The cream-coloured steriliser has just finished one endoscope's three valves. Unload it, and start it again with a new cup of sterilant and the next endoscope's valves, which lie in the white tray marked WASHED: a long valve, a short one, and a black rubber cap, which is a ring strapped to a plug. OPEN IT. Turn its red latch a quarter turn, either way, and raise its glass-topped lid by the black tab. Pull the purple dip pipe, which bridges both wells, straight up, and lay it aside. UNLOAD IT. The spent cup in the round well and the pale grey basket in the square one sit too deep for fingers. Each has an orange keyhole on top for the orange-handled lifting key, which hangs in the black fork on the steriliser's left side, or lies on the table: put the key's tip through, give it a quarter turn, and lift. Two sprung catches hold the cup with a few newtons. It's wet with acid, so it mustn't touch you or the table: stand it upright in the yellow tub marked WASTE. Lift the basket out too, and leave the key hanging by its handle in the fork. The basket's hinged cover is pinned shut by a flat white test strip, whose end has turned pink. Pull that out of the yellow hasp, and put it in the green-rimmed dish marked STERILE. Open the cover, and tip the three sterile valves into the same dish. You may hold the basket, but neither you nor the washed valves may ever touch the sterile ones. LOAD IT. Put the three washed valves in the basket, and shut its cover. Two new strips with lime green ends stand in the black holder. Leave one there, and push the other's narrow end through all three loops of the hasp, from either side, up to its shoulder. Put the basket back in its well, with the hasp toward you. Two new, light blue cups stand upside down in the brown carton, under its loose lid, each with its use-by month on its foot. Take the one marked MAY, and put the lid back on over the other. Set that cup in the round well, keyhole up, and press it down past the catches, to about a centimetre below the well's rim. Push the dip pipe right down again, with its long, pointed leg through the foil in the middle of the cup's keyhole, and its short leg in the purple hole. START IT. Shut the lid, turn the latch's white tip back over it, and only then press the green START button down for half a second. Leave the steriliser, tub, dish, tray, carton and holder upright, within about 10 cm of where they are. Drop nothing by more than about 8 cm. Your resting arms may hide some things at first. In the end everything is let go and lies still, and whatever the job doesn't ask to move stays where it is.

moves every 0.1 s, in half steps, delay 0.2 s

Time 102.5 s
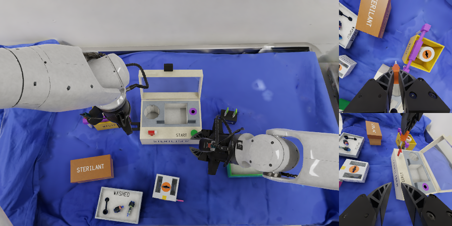C568 R520685300438573528512473596023e623595259 L467684315501600500449500586012e434556275

L514512499
L522508502
L526506502
L526504501
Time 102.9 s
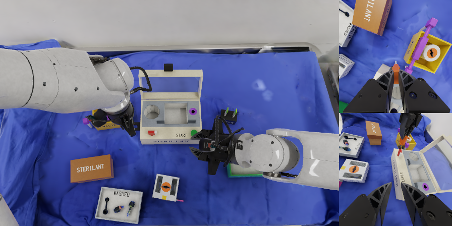C568 R520685300438573528512473596023e623595259 L470687315501600500449500586012e435559278

L516504500
L506506501
L500504500500500500514
L500502502500500500510
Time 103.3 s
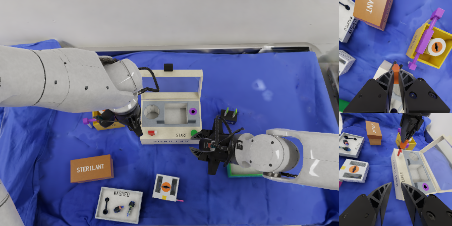C568 R520685300438573528512473596023e623595259 L473688315501600500449500586012e437559279

L500500502502500500507
hold
hold
hold
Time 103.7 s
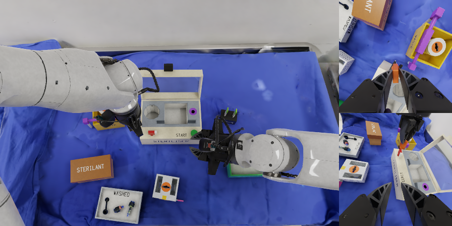C568 R520685300438573528512473596023e623595259 L473688315500600501449500586021e438560279

L500490500
L500478500
L500460500
L502448500
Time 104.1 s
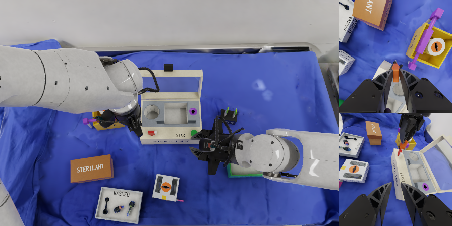C568 R520685300438573528512473596023e623595259 L473686315500600501449500586021e437558278

L505450494500500500479
L507456487500500500479
L505476488500500500492
L502490496e509486493
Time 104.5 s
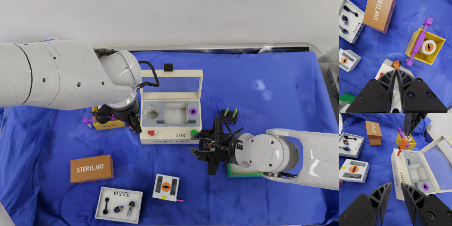C568 R520685300438573528512473596023e623595259 L474677313500600500449500586000e437553274

Le508492497
hold
hold
hold
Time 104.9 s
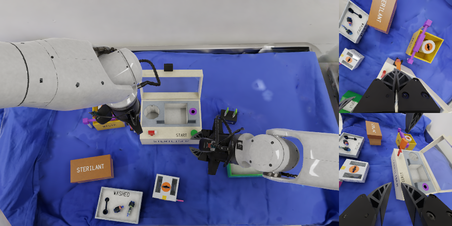C568 R520685300438573528512473596023e623595259 L474676313500600501449500586000e437552273

hold
L504514484495494493500e488508503
L516546443482482476500e463530508
L533578391468466455500e431558511
L547590350455448443500e407584509
L556578339450434439500e396602498
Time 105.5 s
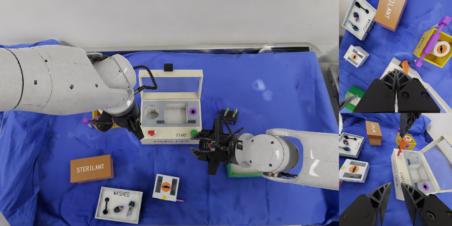C568 R520685300438573528512473596023e623595259 L479684303519598491440518578000e430558273

L557558351451426443500e397606482
L544540374456426456500e411596469
L531526405465438470500e431578465
L516514441477460484500e458548474
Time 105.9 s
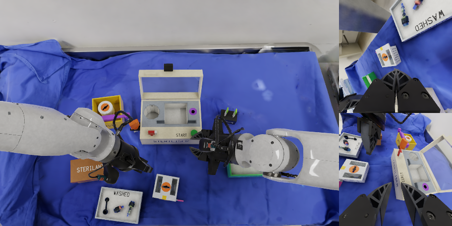C568 R520685300438573528512473596023e623595259 L490696275562577485429564530000e413574272

L504506476491484493500e483520488
L501502494
hold
hold
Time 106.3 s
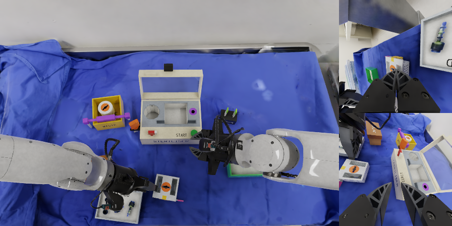C568 R520685300438573528512473596023e623595259 L492697267570571489430571512000e406582268

hold
L498504502
L500506502
L500506502
L500506500
L500506502
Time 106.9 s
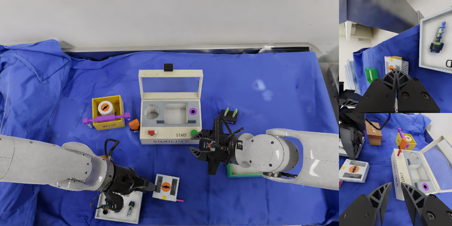C568 R520685300438573528512473596023e623595259 L492698267570571489430571511000e406583268

L502506502
hold
L502502500
L500504500
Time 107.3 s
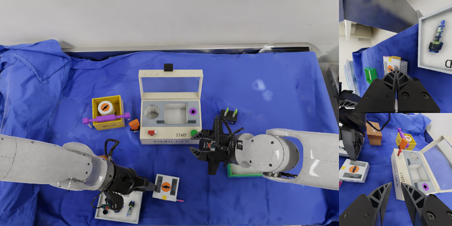C568 R520685300438573528512473596023e623595259 L492699268570571489430571511000e406583269

L500506502500500502500
L502506502
L502504502
L500506500
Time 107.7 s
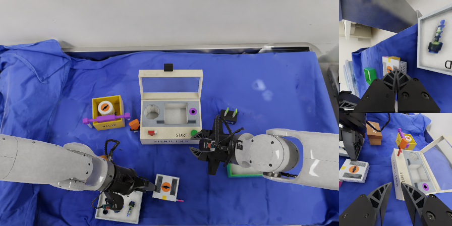C568 R520685300438573528512473596023e623595259 L492700268570571489430570511000e406584269

L500506502
L500504502
L498504502
L498504502
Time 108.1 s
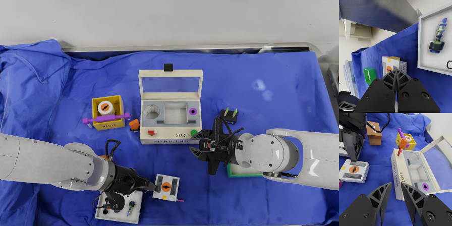C568 R520685300438573528512473596023e622596259 L492700268570571489430571511000e406584270

L498504502
L496504502
L496504502
L496504502
L496504502
R496514480496500500500e497506506 L496504502
R485548422484502498500e490520517 L496504502
R474578351468504495500e481540530 L496504502
R472582306461504492500e475556534 L496504502
R478562311465502493500e475556528 L496504502
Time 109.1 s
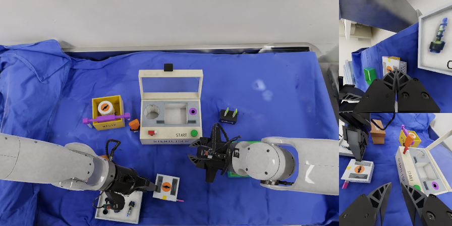C568 R518694286441577523515483597023e621599262 L492700268570571489430571511000e406585270

R487534364474500496500e482540516 L496504502
R494510437488498499500e493516505 L496504502
R500502484 L496504502
R500500496 L496504502
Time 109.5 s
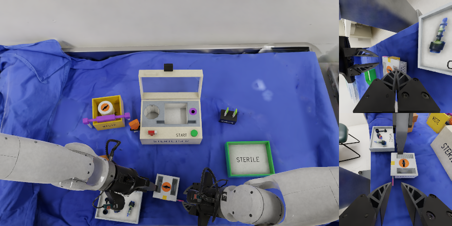C568 R515702260444582510516499599023e617607266 L492700268570571489430571511000e406585270

L496504502
L496504502
L496504502
L496504502
L496504502
L496504502
L496504502
R494506501500500500495 L496504502
R488514501500502500495 L496504502
R483520506 L496504502
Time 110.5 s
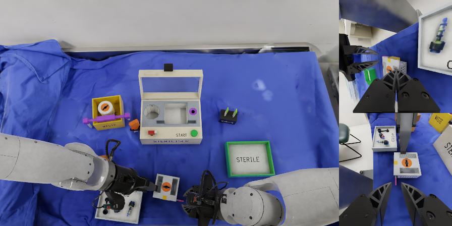C568 R515702259444582509516500599022e616608267 L492700268570571489430571511000e406585270

R481524506 L496504502
R487516507 L496504502
R493512507 L496504502
R495510508 L496504502
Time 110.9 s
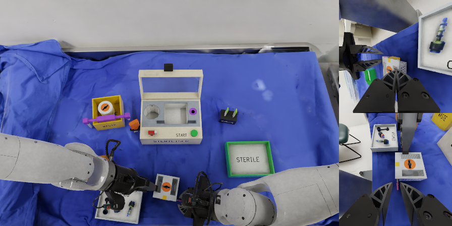C568 R512706259444582509516500599019e613611270 L492700268570571489430571511000e406585270

R495510508 L496504502
R495508508 L498504502
R497506508500500500481 L498504502
R497504508500500500481 L496504502
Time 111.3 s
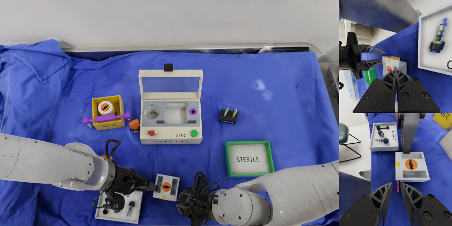C568 R511707259444582509516500599019e612613271 L492700268570571489430571511000e406585270

R499502508502500500494 L496504502
R499502506 L496504502
R499502506 L496504502
R499502506 L496504502
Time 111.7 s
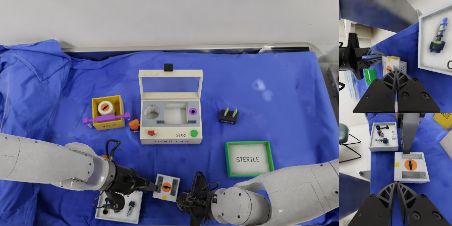C568 R511708259443582509516500599002e612613271 L492700268570571489430571511000e406585270

R512502503 L496504502
R524502500 L496504502
R532502497 L496504502
R533500493 L496504502
R529500495 L496504502
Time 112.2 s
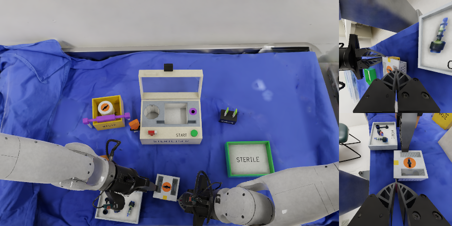C568 R514708260443582510516499599002e614611269 L493700268570570489430571511000e406585270

R529500495 L496504502
R529500495 L496504502
R529498495 L496504502
R524496496 L496504502
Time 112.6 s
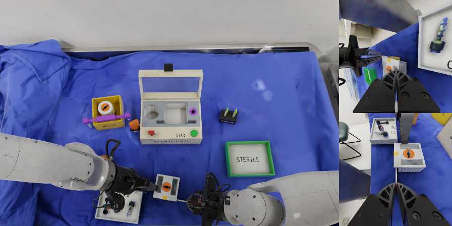C568 R520708259444582509516500599002e619608264 L492700268570570489430571511000e406585270

R520496496 L496504502
R518496496 L496504502
R517496496 L496504502
R510498499 L496504502
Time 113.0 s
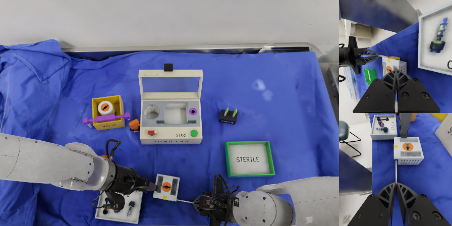C568 R525708258444582509516500599002e622606259 L492700268570570489430571511000e406585270

R506478499 L496504502
R506460499 L496504502
R502458500 L496504502
R502468502 L496504502
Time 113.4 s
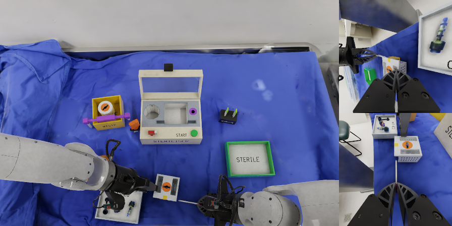C568 R527704257444582509516500599002e625603254 L492700268570570489430571511000e406585270

R500482500 L496504502
R498492500 L496504502
L496504500
L496504500
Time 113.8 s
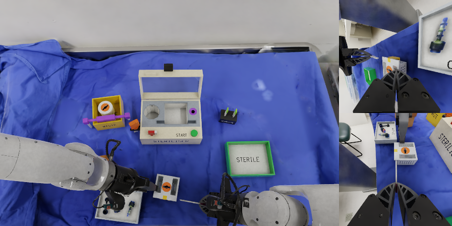C568 R527701257444582509516500599002e627601249 L492700268570570489430571511000e406585270

L496504502
L496504502
L496504502
L496504502
L496504502
R500500500e498498504 L496504502
R500502500496496504498e494488516 L496504500
R502504498491490507498e489476527 L496504502
R517510510491486505498e484462537 L496504502
R532510517490486503498e480448540 L496504500
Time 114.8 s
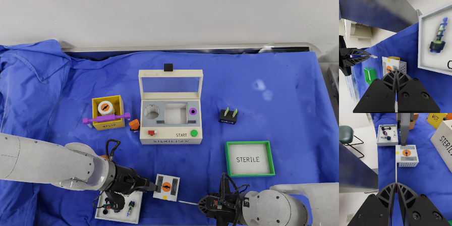C568 R526700257440580505513504599002e626598252 L492700268570570489430571511000e406585270

R551506531492486501498e476432538 L496504502
R572498547496488500498e473418530 L496504502
R588488563498492496498e472410517 L496504502
R600476570503494494498e472410503 L496504502
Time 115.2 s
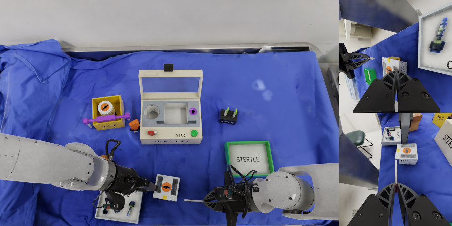C568 R533699261436577493502511599002e622586257 L492700268570570489430571511000e406585270

R599466574507496495498e473414493 L496504502
R594464567507500493498e475426486 L496504502
R577466556509502493498e479442484 L496504502
R551478535507500495498e487464489 L496504502
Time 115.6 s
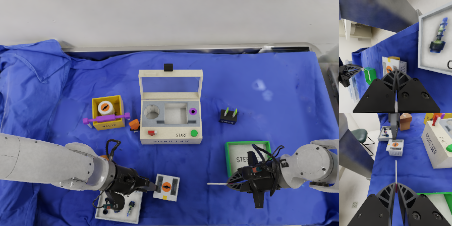C568 R551692274438578493500509600002e617570258 L492700268570570489430571511000e406585270

R525492514e494486495 L496504502
R509500507 L496504502
R506500505 L496504500
R506500505 L496504502
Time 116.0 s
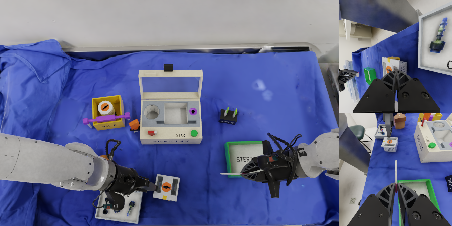C568 R557689278439579495500506600002e615564256 L492700268570570489430571511000e406585270

R506500505 L496504502
R506502505 L496504502
R504502502 L496504502
L496504502
L496504500
L496504502
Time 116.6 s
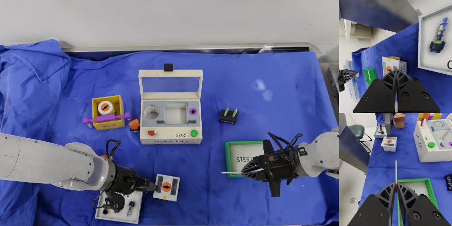C568 R557689278440580495500506600002e615565257 L492700268570570489430571511000e406585270

R526518519504500498498e497508512 L496504502
R573548551511496493498e490524537 L496504502
R585554556511494491498e488528541 L496504502
R547530531507496495498e494516524 L496504502
R511508509 L496504500
L496504500
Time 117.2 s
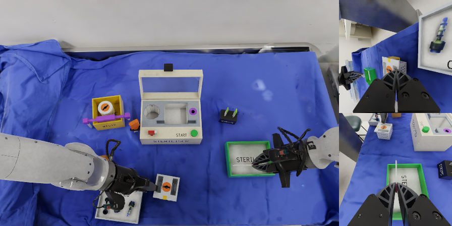C568 R570697287443582498497500600002e614568262 L492700268570570489430571511000e406585270

L496504502
L496504502
L496504502
L496504502
L496504502
L496504502
R500510500 L496504502
R500520498 L496504502
R500526498 L496504502
R500530498 L496504502
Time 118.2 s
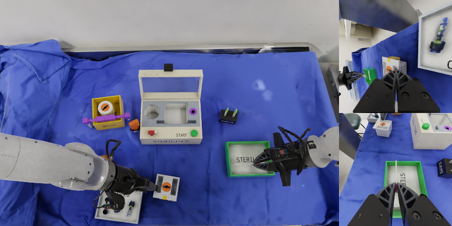C568 R570699287443582498496500600002e614570263 L492700268570570489430571511000e406585270

R500522500 L496504502
R500518500 L496504502
R502516500 L496504502
R502514498 L496504502
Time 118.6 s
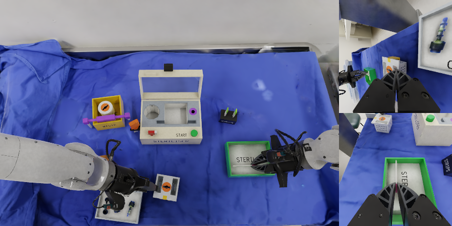C568 R569703287443582498496500600002e614574265 L492700268570570489430571511000e406585270

R500510500 L496504502
R500504500500502500514 L496504500
R500502500500502500512 L496504500
R500502498500500500508 L496504502
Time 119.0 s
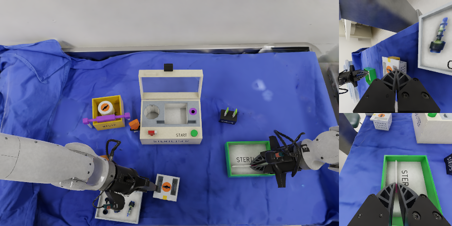C568 R570705287443582498496500600005e614576265 L492700268570570489430571511000e406585270

R500500498 L496504502
L496504502
L496504502
R500488500 L496504502
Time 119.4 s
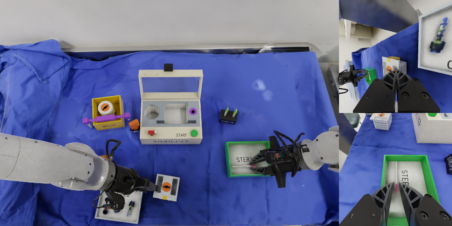C568 R570706287443582498496500600014e614575265 L492700268570570489430571511000e406585270

R500476500 L496504502
R498454498 L496504500
R496438496 L496504502
R485438492500500500540 L496504502
R475444488500500500540 L496504500
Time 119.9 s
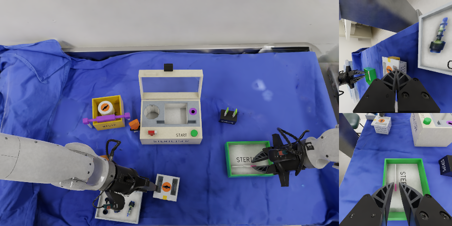C568 R570697287443582499497500600014e614569262 L492700268570570489430571511000e406585270

R477460488498498500540 L496504502
R485472491498498500531 L496504502
R493486493500498500518 L496504502
R496496496500498500506 L496504500
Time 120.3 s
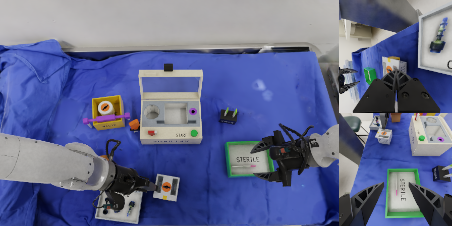C568 R566689286443582499497500600072e611562259 L492700268570570489430571511000e406585270

R498500496 L496504502
L496504502
L496504502
L496504502
L496504500
L496504502
L496504502
L496504500
R496502500e500502502 L496504502
R482510496500498504500e501512510 L496504502
R465520491499494508500e502526520 L496504502
R449528487501494514500e505540529 L496504502
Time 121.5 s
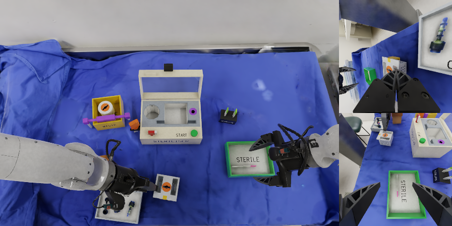C568 R564689285442582498496500600078e611562260 L492700268570570489430571511000e406585270

R435532486502494518500e507552533 L496504500
R426534479500494522500e509564533 L496504500
R416534476499496526500e509574531 L496504502
R410532473501498528500e509582527 L496504502
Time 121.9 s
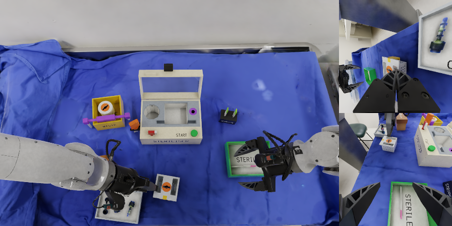C568 R551695281432574495491499600078e612572266 L492700268570570489430571511000e406585270

R409526469501502532500e510588519 L496504502
R411518469499508532500e511590511 L496504502
R418514472497512532500e512588501 L496504502
R426506477499514532500e513586493 L496504500
